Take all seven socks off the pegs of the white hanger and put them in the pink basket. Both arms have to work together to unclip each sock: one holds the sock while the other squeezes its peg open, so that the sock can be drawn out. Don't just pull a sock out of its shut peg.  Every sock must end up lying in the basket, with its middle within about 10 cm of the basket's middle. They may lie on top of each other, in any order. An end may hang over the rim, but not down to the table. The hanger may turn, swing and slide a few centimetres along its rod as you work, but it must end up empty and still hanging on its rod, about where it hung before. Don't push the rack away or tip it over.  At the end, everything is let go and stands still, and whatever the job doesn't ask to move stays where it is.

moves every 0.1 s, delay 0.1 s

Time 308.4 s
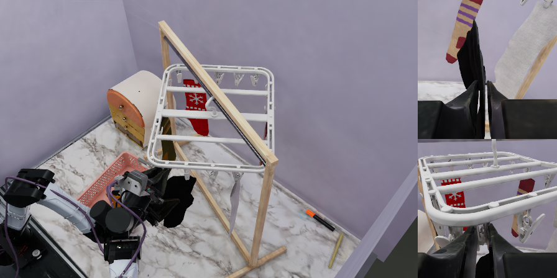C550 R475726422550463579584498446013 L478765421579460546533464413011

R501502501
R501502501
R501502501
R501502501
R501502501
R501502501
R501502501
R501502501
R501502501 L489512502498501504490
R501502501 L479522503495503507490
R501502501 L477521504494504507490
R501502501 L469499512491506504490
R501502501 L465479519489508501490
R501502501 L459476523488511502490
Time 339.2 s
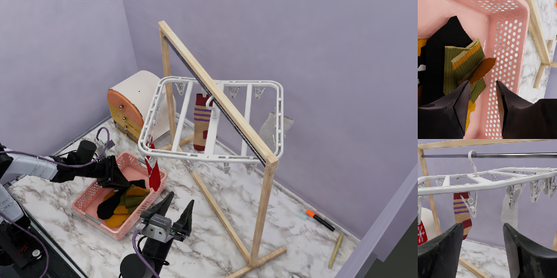C550 R486720393536458583591499460050 L429821472579554527560424476034

L498502499
L498502499
L499502499
L499502499
L499502499
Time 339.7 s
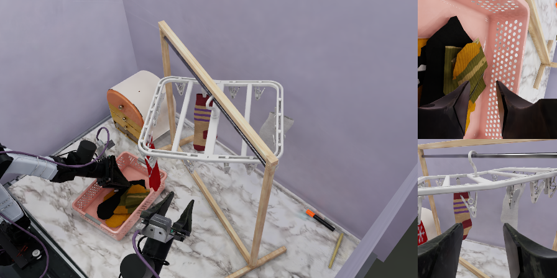C550 R486720393536458583591499460050 L429821472579555527560424476034

L499502499
L499502499
hold
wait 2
L489481492505502500506
L479461486509504500506
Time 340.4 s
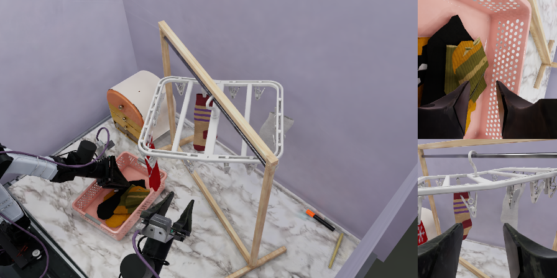C550 R486720393536458583591499460050 L428821472579555527561424476034

L478448483516506499511
L481447483523509498507
L490467485525509500511
L497484487525509501507
L503491487526508500510
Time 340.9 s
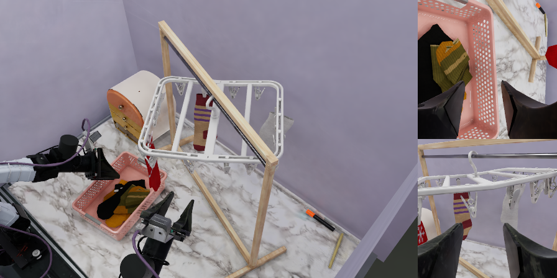C550 R486720393536458583591499460050 L423801467584543533554429455051

L505492488528507498506
L507490489530505495508
L510485490531504492505
L511480491532501490506
L512476492533500489500
